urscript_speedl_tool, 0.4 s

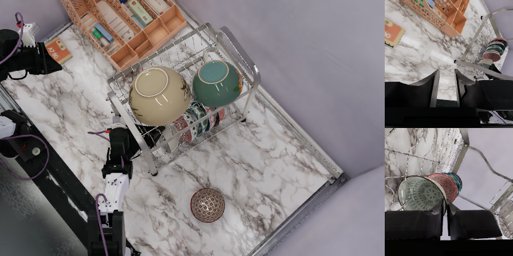R -118 1455 371, 48 48 74, 7 -86 51, 5. L -457 1351 563, 60 65 46, 80 -54 -28, 35. Camera 1592, 0 97 25, 100 0 0

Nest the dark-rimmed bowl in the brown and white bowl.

speedl(in_tool([0.000, 0.004, -0.009, -0.28, -0.11, -0.07]), a=5) # right
rq_move(255) # right
speedl(in_tool([0.000, 0.000, 0.000, 0.00, 0.00, 0.00]), a=5) # left
rq_move(148) # left
